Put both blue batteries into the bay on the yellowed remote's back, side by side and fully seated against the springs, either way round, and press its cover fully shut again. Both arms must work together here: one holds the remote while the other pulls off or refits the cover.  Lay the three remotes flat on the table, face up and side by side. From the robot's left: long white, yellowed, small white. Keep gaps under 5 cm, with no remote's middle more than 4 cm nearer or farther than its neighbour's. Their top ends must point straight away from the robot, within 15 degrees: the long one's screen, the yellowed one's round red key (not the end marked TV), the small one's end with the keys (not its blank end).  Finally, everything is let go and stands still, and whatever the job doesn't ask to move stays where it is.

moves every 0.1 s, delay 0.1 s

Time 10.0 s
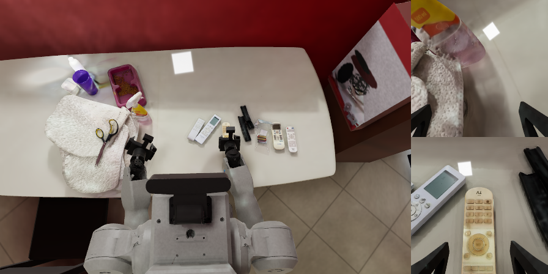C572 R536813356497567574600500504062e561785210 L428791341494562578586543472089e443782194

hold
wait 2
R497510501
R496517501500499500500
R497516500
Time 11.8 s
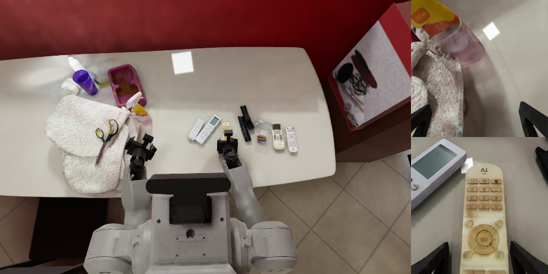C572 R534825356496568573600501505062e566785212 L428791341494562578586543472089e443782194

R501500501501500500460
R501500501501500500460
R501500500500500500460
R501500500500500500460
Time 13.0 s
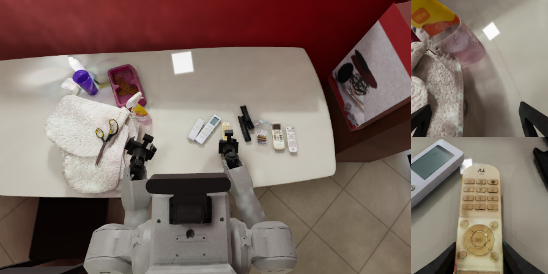C572 R534825356496568573600501505044e567785212 L428791341494562578586543472089e443782194

R498465501502498499490
R494460502504497498490
R496471501503498498490 Le509500501
R495481501507495494490e527495503 Le510500501
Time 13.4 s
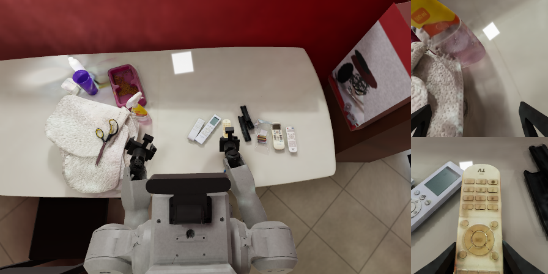C572 R534813356495567574600499507044e569784212 L428791341494562578586543472089e444782194

R492486501510490490490e542491504
R493486501512487487490e548489505
R497483503513488487490
R495482504513489489490 L507497501505505503500
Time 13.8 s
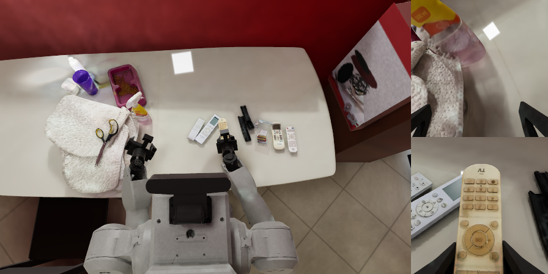C572 R531809356493558581597485519044e581782213 L428791341494562578586543473089e446782194

R491483503512489489490 L516494502509511506500
R489485501511489489490 L520496500510513507500
R491484502512489489490 L519499498510513507500
R492483503512489489490 L518498500510513507495
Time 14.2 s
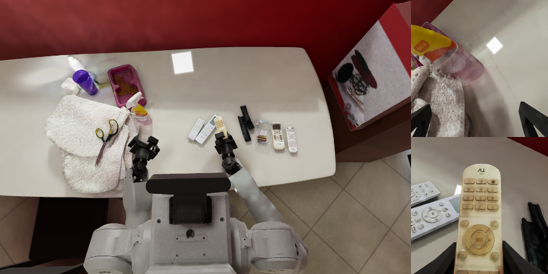C572 R527803356487543589589465530044e594777217 L434787343502549587576556467089e442781190

R492483503512489489490 L519498500509513506495e475495491
R491483503512488489490 L518497501510513507495e474496493
R490484502512488489490 L517496501511513508500
R492485502512489489490 L518498500510513507500
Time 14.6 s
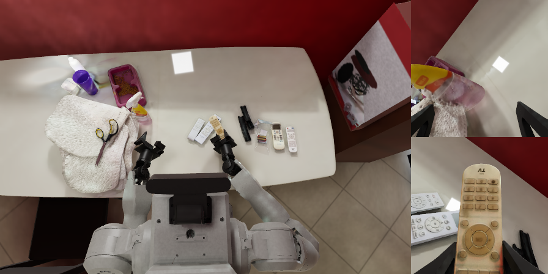C572 R524798357479532592578449535044e603773222 L442785344513538592565566463083e435779187

R492486503512489489490 L520497500510513507500
R491487502511489489490 L519497501510513508500
R491487503511489489490 L517496501510513508500
R491486503512489489490 L518496501510513507494
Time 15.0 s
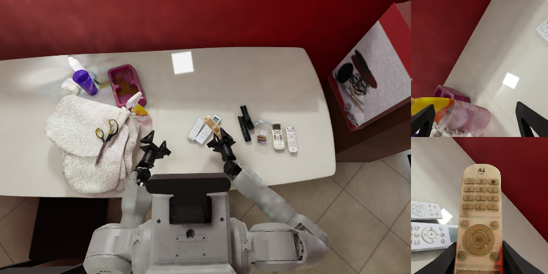C572 R520793357469521593564432537044e611769227 L450783345527526593551578463082e427778186

R490485502512489489490 L518495502511513507494
R490486502512489489490 L519495503511513507495
R489486502512489489490 L518496503511513508500
R490486503512489489490 L518495503511513508500
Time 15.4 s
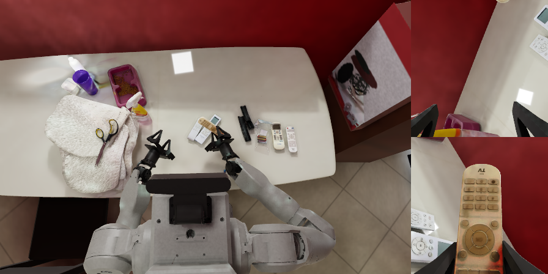C572 R515787357455510589545417532044e617764234 L459781346544514589534589469074e417778190

R490486503511489489490 L518495503511513507500
R490486503511489489490 L518494503511513507495
R489486502512489489490 L518495503511513507495
R489487502512489489490 L518494503511513507500
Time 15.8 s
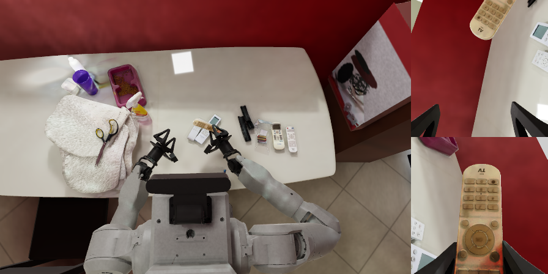C572 R511783357443504582527407523044e621761240 L467778346559506581520595478069e409778197

R489488502512489489490 L518495503511512508500
R494492502507493494490 L510497503507507505500
R495492502506494495490 L509497503506507504500
R493493500507493494490 L512496502507508504500
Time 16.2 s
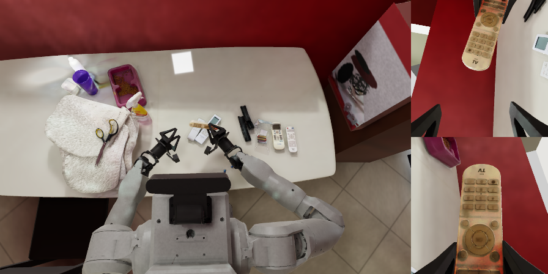C572 R508780358435501576515402515044e623758245 L472776347568502573511599487069e405778203

R492492500507493493490 L511498501507508505500
R496494502504497496490 L505497503504504503500
R497494501504497497490 L505498502503504502494
R495495499504496496490 L506499501504504503494
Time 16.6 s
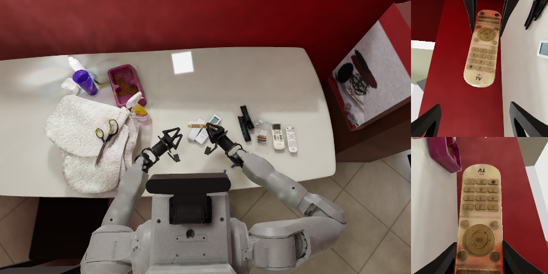C572 R506778358430501571508401509044e624756248 L476775348574500567506600494068e402778208

R495495500505495496490 L508500500504505503500
R495494501505496496490 L507498502504505503500
R495495500504496496490 L507498502504505503500
R495496499503496497490 L505499501503503502500
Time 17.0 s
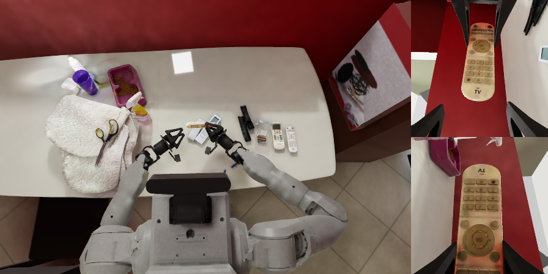C572 R504776358426501567501400502044e625755250 L479774348579500561501600499063e400778211

R497497500502498499490
R498499500 Le496499502
Le496499502
L499502501
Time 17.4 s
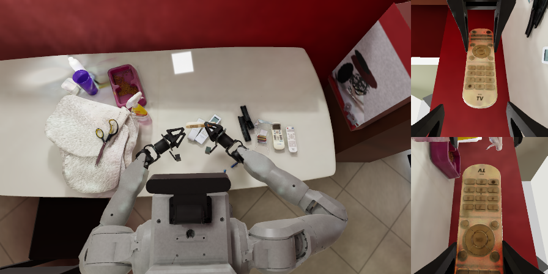C572 R504776358425501566500400501044e625755251 L481774348580500560500600500063e399778213

R499499499
hold
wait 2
L509500506
L516501510
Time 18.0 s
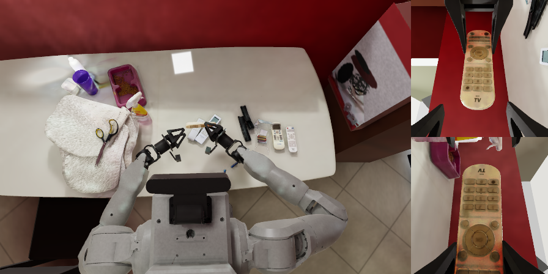C572 R504776358425500566500400501044e625755251 L480775348580500560500600500063e400778214

L515500510
L513498509
L511499509
L509501508
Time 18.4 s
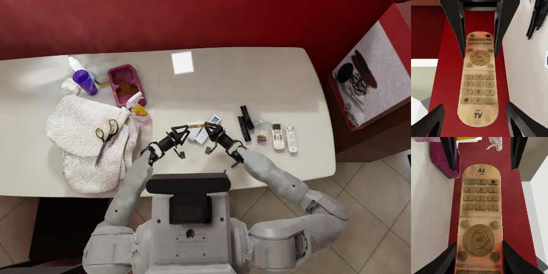C572 R504776358425500566500400501044e625755251 L486775352580500560500600501063e403780217

L507499507
L505499504
L505500503
L506500503
